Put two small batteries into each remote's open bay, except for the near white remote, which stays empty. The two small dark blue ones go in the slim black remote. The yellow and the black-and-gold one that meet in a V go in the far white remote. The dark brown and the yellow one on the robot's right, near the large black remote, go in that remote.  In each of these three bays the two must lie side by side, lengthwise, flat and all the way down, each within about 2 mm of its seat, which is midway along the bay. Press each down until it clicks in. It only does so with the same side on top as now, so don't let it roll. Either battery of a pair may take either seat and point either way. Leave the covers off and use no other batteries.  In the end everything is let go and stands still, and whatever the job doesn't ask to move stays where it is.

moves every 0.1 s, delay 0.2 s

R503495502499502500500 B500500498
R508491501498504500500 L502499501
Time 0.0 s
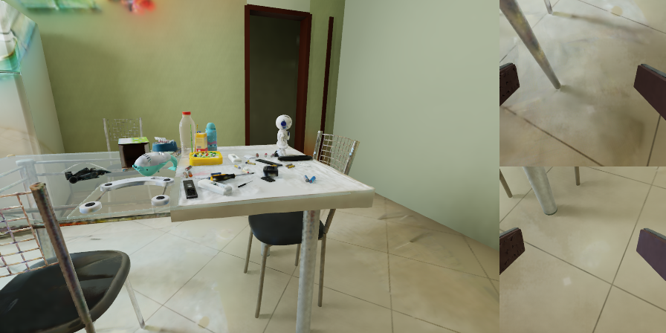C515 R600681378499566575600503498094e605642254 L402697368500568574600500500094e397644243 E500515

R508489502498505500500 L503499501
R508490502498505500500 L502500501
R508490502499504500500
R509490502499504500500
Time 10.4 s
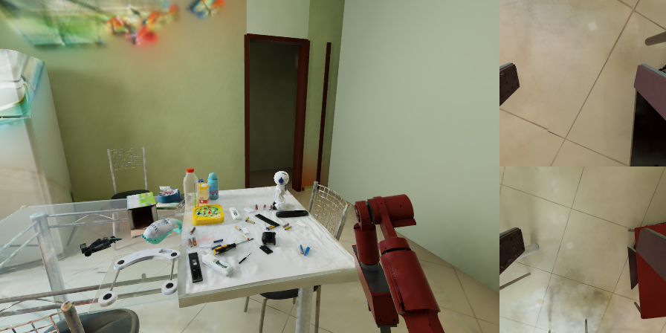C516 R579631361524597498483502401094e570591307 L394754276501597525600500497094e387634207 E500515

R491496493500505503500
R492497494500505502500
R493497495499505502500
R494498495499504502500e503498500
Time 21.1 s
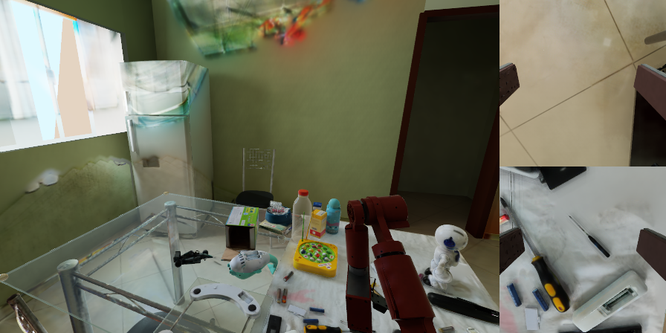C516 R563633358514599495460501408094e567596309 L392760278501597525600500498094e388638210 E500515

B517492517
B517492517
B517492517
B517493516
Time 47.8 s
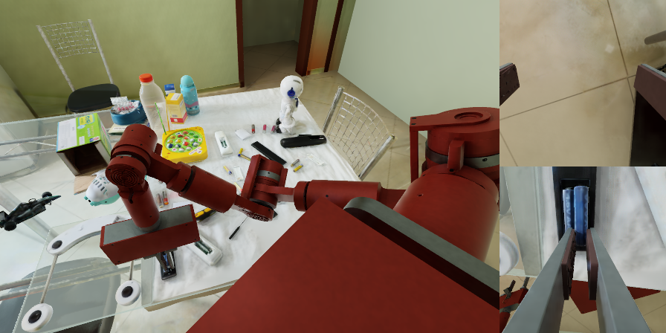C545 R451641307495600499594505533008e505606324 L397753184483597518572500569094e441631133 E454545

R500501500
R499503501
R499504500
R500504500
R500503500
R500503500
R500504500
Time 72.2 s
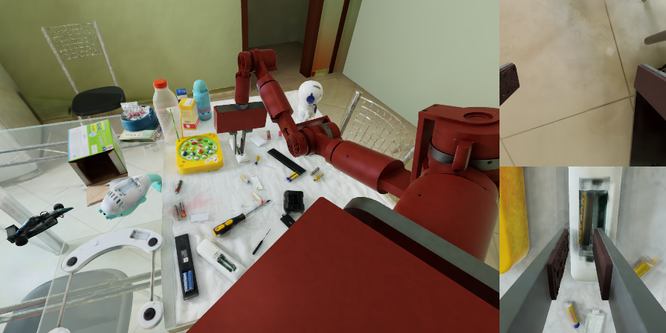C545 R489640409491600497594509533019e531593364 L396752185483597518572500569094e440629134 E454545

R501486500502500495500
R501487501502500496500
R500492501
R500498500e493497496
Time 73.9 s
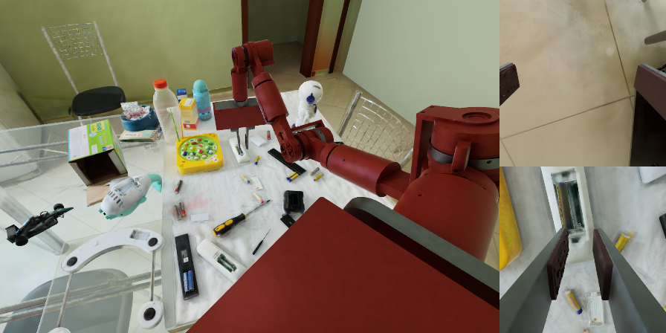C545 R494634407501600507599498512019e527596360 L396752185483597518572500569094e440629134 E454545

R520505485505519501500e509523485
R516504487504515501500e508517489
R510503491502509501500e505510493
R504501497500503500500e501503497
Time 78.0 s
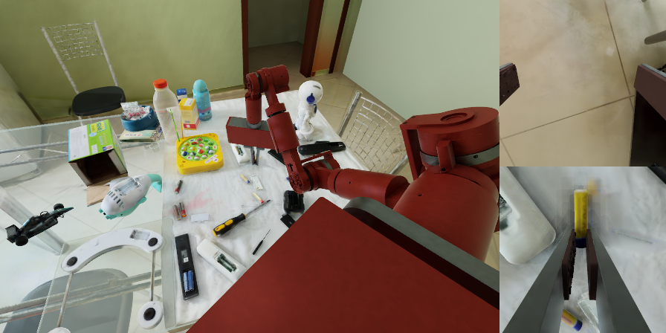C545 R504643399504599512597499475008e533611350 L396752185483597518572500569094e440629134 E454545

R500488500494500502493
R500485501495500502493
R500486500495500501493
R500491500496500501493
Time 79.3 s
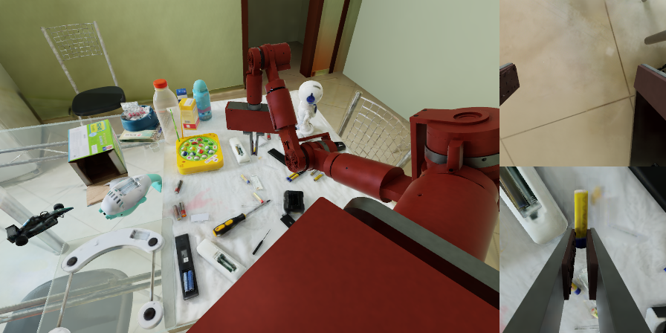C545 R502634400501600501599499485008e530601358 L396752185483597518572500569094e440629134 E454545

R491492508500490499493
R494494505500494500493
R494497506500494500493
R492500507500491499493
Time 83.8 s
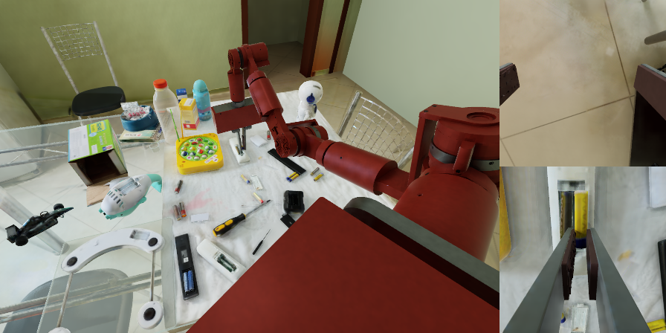C545 R492638411504600502594495534008e523591361 L396752185483597518572500569094e440629134 E454545

hold
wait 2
R500502500
R500504500499500499493
R500504499
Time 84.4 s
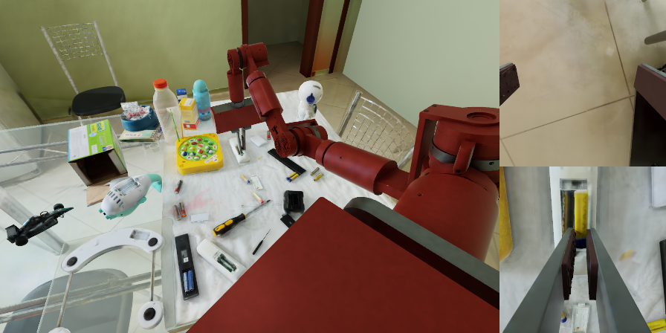C545 R492638410504600502594495534008e523591361 L396752185483597518572500569094e440629134 E454545

R500504499
R500503500
R500503500
R500504500
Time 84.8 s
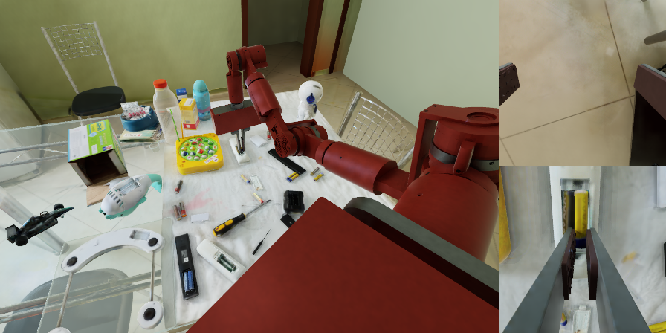C545 R492639410505600501594495535008e523591360 L396752185483597518572500569094e440629134 E454545

R500504500
R500504500
R500502500
hold
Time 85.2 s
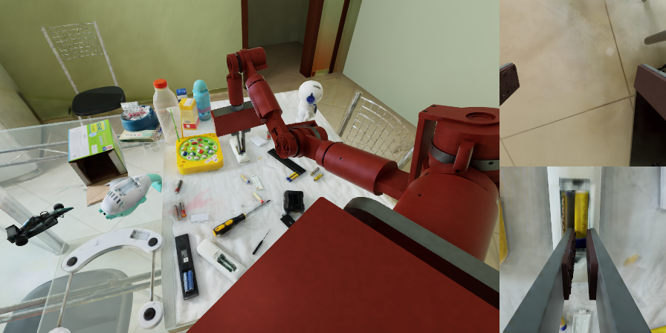C545 R492641410505600501594495534008e523591360 L396752185483597518572500569094e440629134 E454545

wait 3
R500500500500500500514
R500500500500500500511
hold
R500499500
R500494500
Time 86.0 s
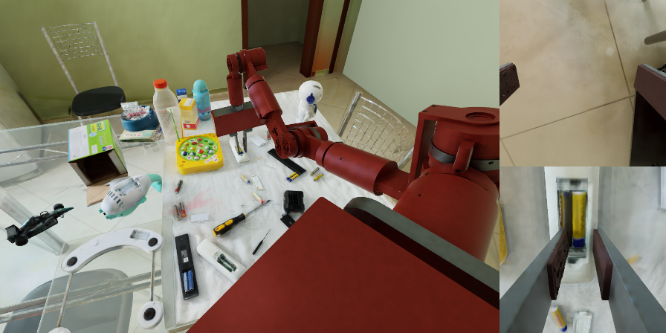C545 R492641410505600501594495534019e523591360 L396752185483597518572500569094e440629134 E454545

R500489500500500501500
R500486500500500502500
R500486499499500502500
R500486499
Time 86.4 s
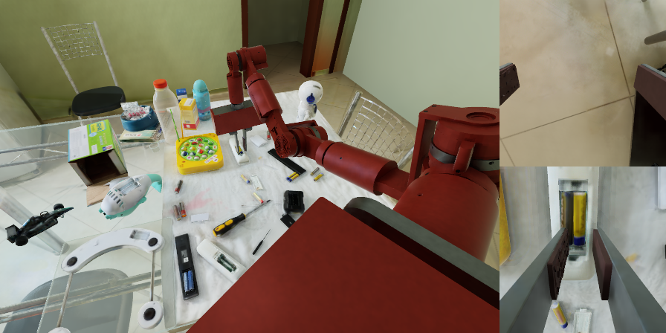C545 R492639410504600502594496534019e523591360 L396752185483597518572500569094e440629134 E454545

R501487500499500502500
R500492500
R500498500
hold
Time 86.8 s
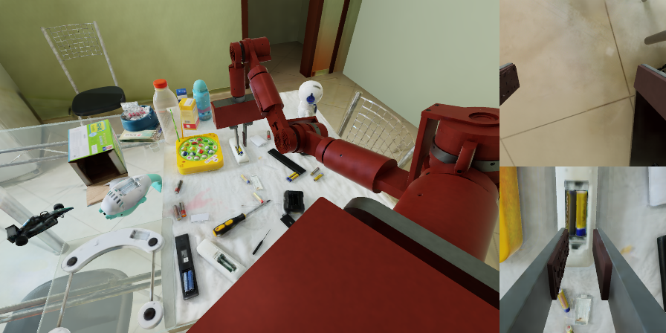C545 R492634410501600500594499534019e523589362 L396752185483597518572500569094e440629134 E454545

hold
R500499500501492500500
R500498500501483500500
R500498500501482500500
R500498501502482501500
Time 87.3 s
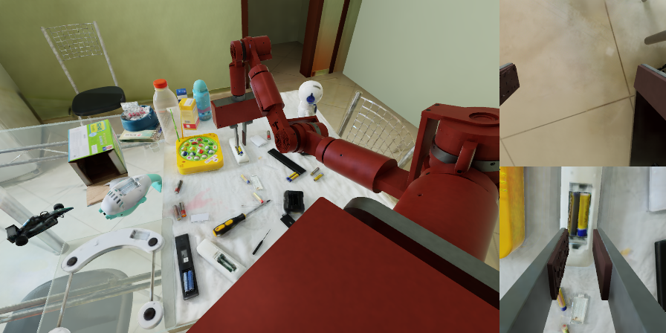C545 R491633410500600501590499543019e523589362 L396752185483597518572500569094e440629134 E454545

R500499500501481501500
R501500500501482501500
R500500500501482501500
R500500500501482501500
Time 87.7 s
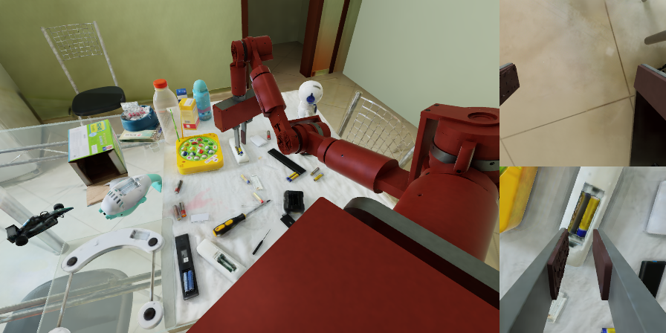C545 R491633410499600503574499567019e525590362 L396752185483597518572500569094e440629134 E454545

R501499500501482501500
R501500500501481501500
R500500500500482502500
R500500500500482502500
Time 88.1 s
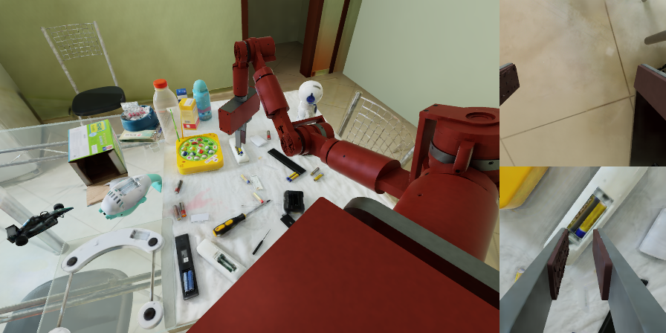C545 R492633410496600504552498586019e527592363 L396752185483597518572500569094e440629134 E454545

R507499500501485501500
R512499499500489500500
R514500499500490501500
R512500500500492501500
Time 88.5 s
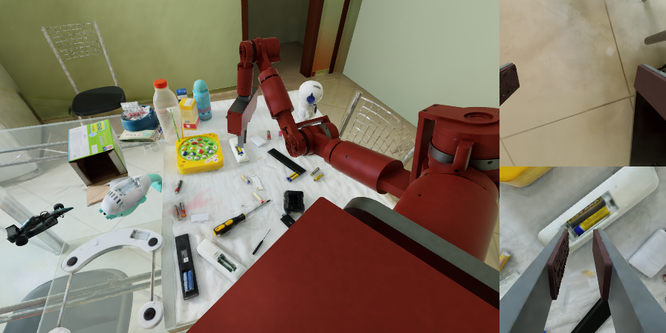C545 R493633410494600503529499596019e531594364 L396752185483597518572500569094e440629134 E454545

R512500499500494500500e505505499
R513499499500495500500e505506498
R514500499500495500500
R514500499500494501500
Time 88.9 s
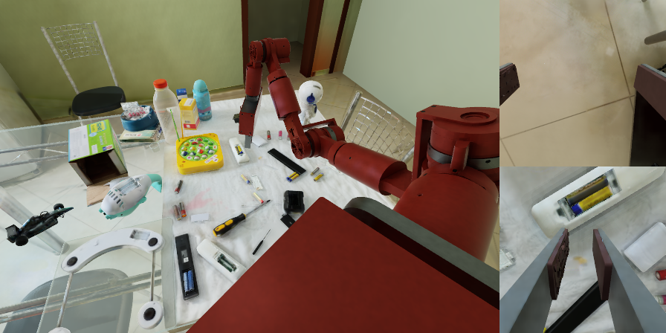C545 R499633410493600503517499599019e535596364 L396752185483597518572500569094e440629134 E454545

R514500499500494501500
R514500499500495500500
R512500499500496500500
R512499499500495500500
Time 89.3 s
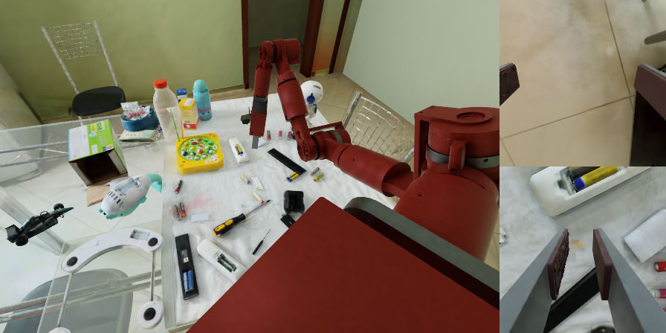C545 R505633409492600502508498600019e539598365 L396752185483597518572500569094e440629134 E454545

R513499499500495501500
R514500499500495501500
R514500499500494500500
R514500499500494500500
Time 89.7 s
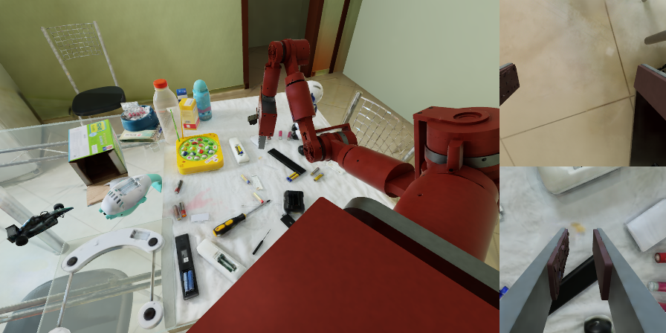C545 R510633409491600502502498600019e542600365 L396752185483597518572500569094e440629134 E454545

R514500499500495501500
R512499499500496500500
R512499499500495500500
R514500499500495501500
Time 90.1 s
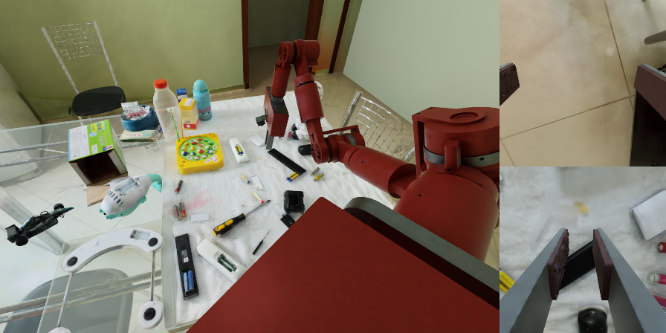C545 R516633408490600501492498600019e548602366 L396752185483597518572500569094e440629134 E454545

R514500499499495500500
R514499499499494500500
R514499500500494501500
R514500499500495500500
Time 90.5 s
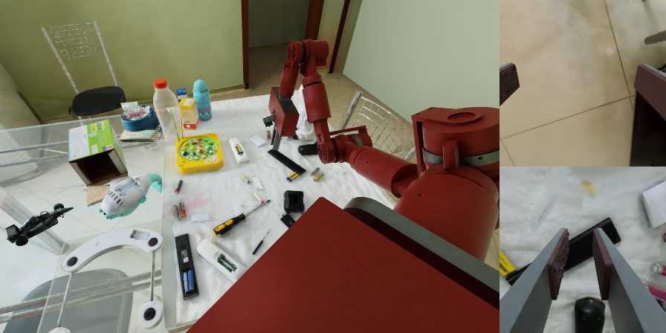C545 R522633407490599499484499599019e553602366 L396752185483597518572500569094e440629134 E454545

R512500499500496500500
R512499499500495501500
R513499499500495500500
R514500499500495500500
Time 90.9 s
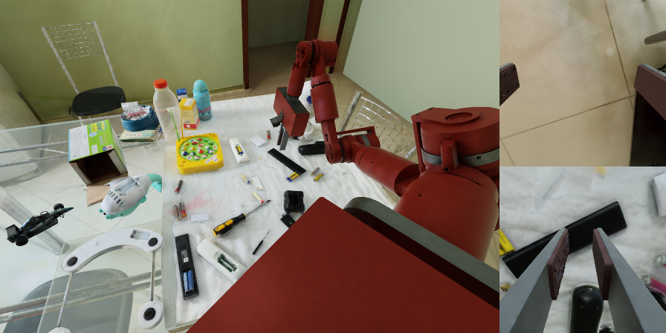C545 R527633407489599498476499597019e558603367 L396752185483597518572500569094e440629134 E454545

R514500499500494501500
R514499499500494500500
R514499499500495500500
R512500499499496501500
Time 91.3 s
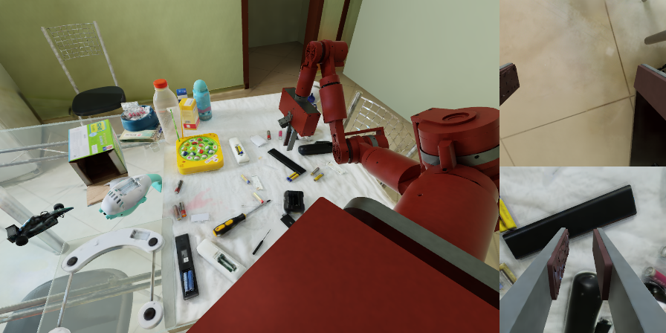C545 R533633407489599497467499595019e563603367 L396752185483597518572500569094e440629134 E454545

R512500499499495500500e517497502
R513499499500495500500e519497502
R513499500500495500500
R512500499500495500500
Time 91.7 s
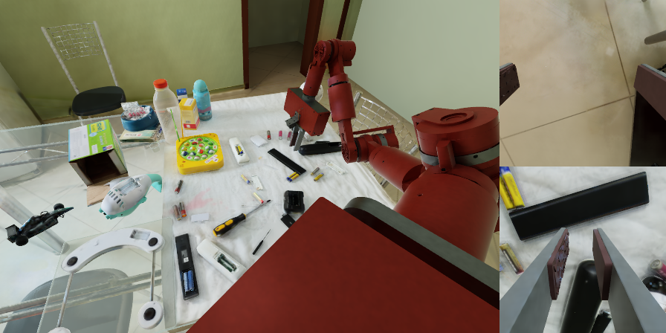C545 R539633406488599495460499592019e569603367 L396752185483597518572500569094e440629134 E454545

R511500499500496501500
R509500499500497500500
R508499500500497500500
R507499500500497500500
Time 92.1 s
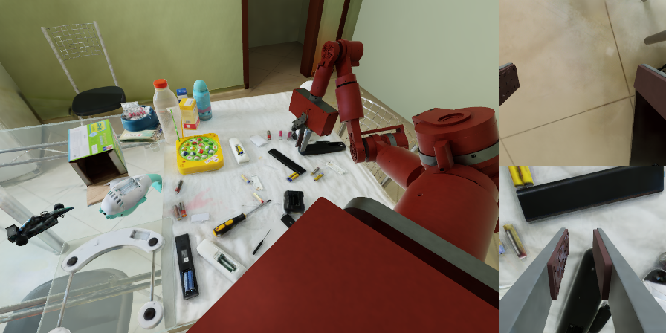C545 R543633405488599495454499589019e574603367 L396752185483597518572500569094e440629134 E454545

R507499499500497500500
R506499499e513496501
R505500500499498500500e513495501
R506500500499496500500
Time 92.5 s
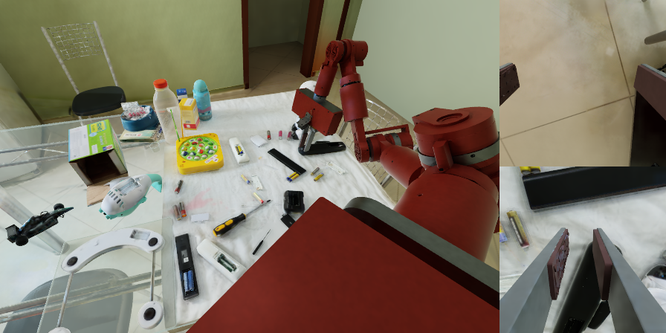C545 R546633405488599494450499587019e577602367 L396752185483597518572500569094e440629134 E454545

R505499500500496500500
R505499500500497500500
R505499499500497501500
R505500499500497501500
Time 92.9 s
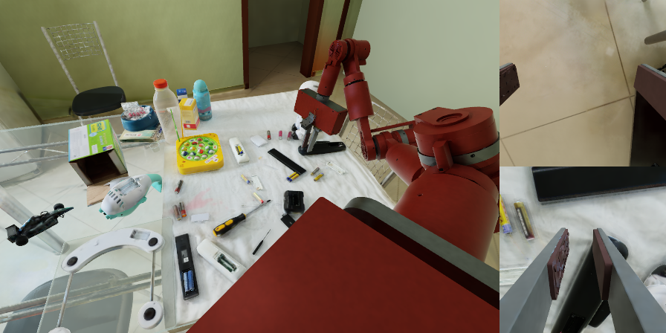C545 R549633405489599493446500584019e581601367 L396752185483597518572500569094e440629134 E454545

R505500500500497500500
R504499500500497500500
R504499500500496500500e511495501
R505500500500496500500e512494501
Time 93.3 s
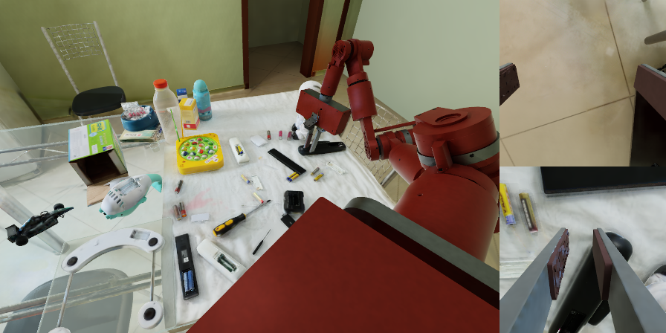C545 R551633405488599492442500581019e583601367 L396752185483597518572500569094e440629134 E454545

R506500499500497500500
R503499499
hold
hold
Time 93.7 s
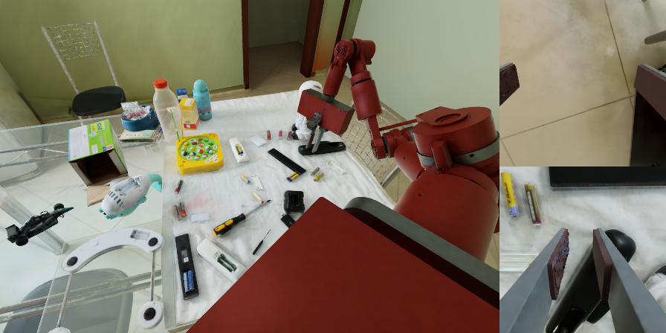C545 R552633404488599491438500578019e586600367 L396752185483597518572500569094e440629134 E454545

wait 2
B497502499
B493504499
B489506500
B485507500
B484507500
B483507499
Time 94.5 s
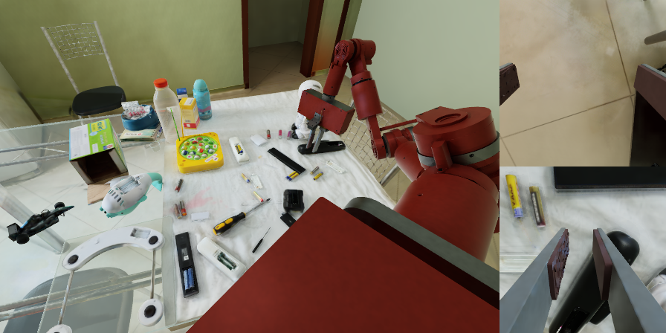C544 R556634401489599491436500577019e590601364 L403753179483597518571500571094e448631128 E454545

B483507499
B483507500
B484507500
B484507500
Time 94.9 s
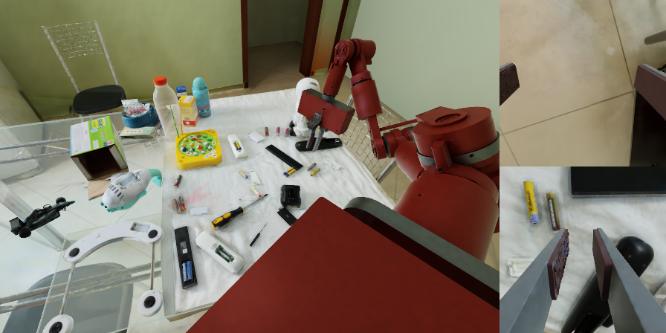C545 R551633404488599491437500578019e585599367 L396751183483597518571500570094e441629132 E454545

B484506500
B484506500
B483506499
B483507499
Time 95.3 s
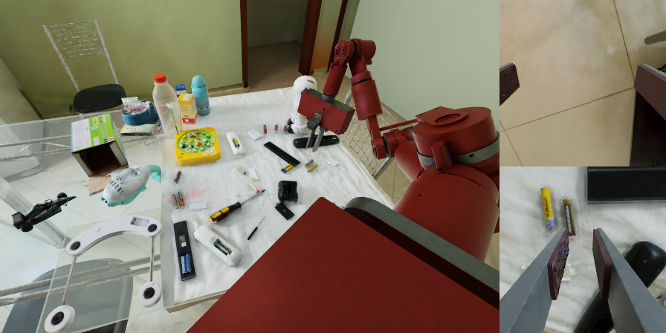C545 R549634406488599491437500578019e583601368 L393753185483597518572500570094e438631134 E454545

B483507500
B484507500
B484507500
B484507499
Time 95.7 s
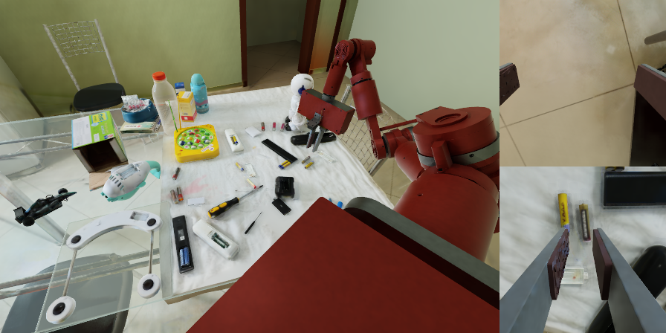C545 R553632406488599491438500578019e586598369 L396750186483597518572500570094e441628135 E454545

B484507499
B488505500
B492503500
hold
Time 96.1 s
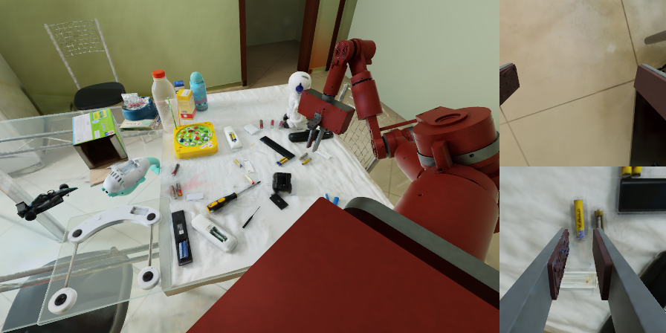C545 R553634405489599491436500577019e587600368 L400752182483597518571500571094e445630132 E454545

hold
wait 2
R499504501
R498509502500499500500
R498509502
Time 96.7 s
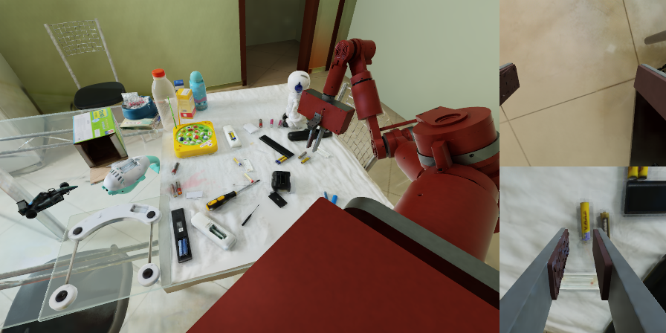C544 R551635405488599491437499578019e585601368 L396753185483597518572500570094e440631134 E454545

R499508502500498500500
R500507501
R500507501
R500506501499499500500
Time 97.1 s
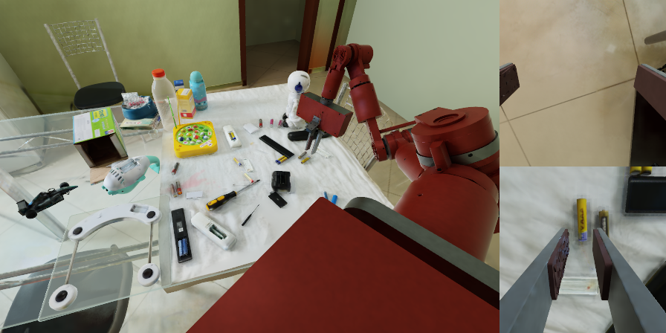C544 R551638406489599491436499577019e586602367 L396753185483597518572500570094e440631134 E454545

R500505501
R499504501
R499504500500499500500e506498499
R500504501e506498499
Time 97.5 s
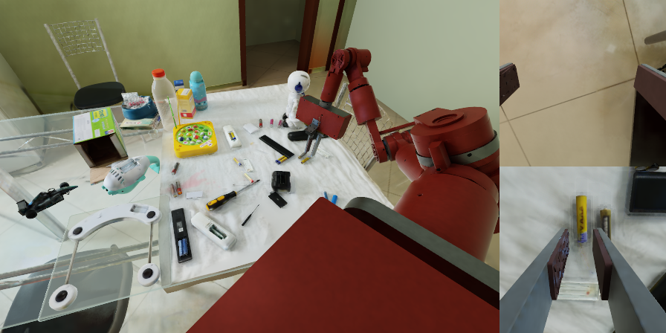C544 R551641406489599490435500576019e586603366 L396753185483597518572500570094e440631134 E454545

R501504501
R500504500500499500500
R500504500
R500504501
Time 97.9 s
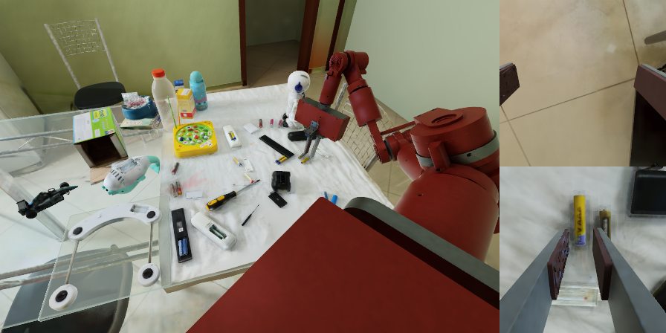C544 R551643407489599490434500575019e587603366 L396753185483597518572500570094e440631134 E454545

R500504500
R500504500
R500504500
R499504500
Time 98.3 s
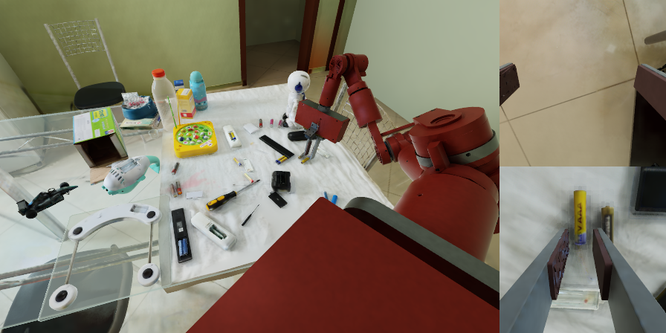C544 R551645407489599490434500575019e588603366 L396753185483597518572500570094e440631134 E454545

R499502500
hold
hold
hold
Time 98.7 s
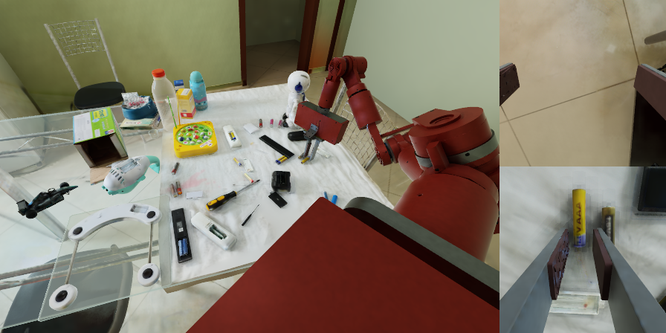C544 R551646407489599490434500575019e588604365 L396753185483597518572500570094e440631134 E454545

R501499500
R502499500
R502499501
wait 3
R500499500500499500481
R500499500500499500481
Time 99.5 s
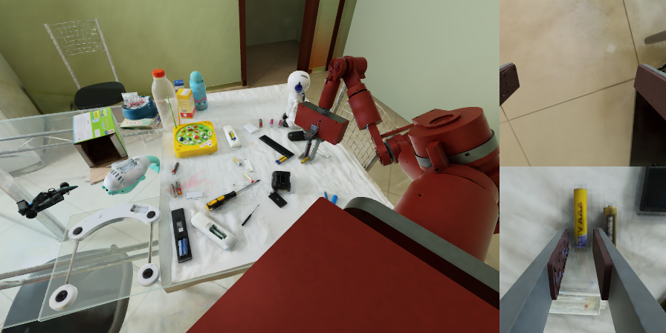C544 R551647407489599490433500575019e588604365 L396753185483597518572500570094e440631134 E454545

R500500500500500500493
R500500500500500500493
R500499500500500500493
R500493500502500498493
R500488500504500496493
R500492500503500497493
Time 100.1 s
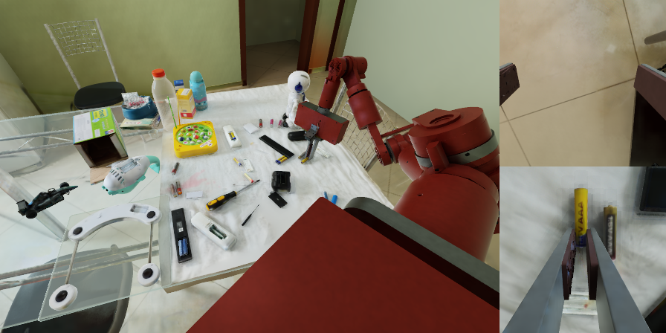C544 R551647407489599490433500574008e588604365 L396753185483597518572500570094e440631134 E454545

R500492500503500497493
R501488500504500496493
R500486501504500496493
R500486501504500496493
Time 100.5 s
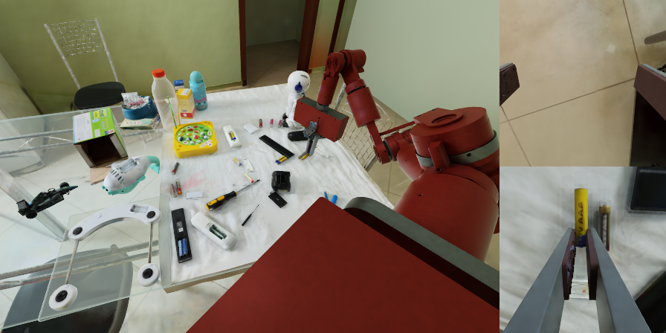C544 R551642407494600496433499574008e587603366 L396753185483597518572500570094e440631134 E454545

R500491501503500497493
R500497500
hold
hold
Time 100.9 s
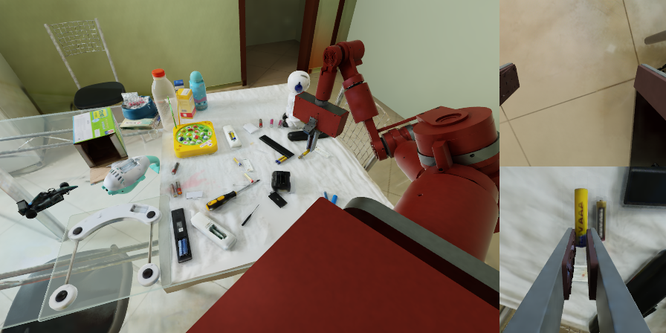C544 R551637408500600501433499574008e585601368 L396753185483597518572500570094e440631134 E454545

hold
R503496505500504501493
R505493509501507501493
R506493510501507501493
R506493510501507501493
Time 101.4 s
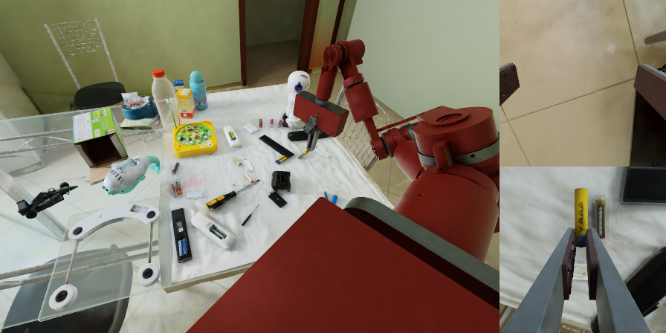C544 R552636408499600501435499576008e585601368 L396753185483597518572500570094e440631134 E454545

R504496506501504500493
R505497506501503500493
R507495509501505501493
R508495510501505501493
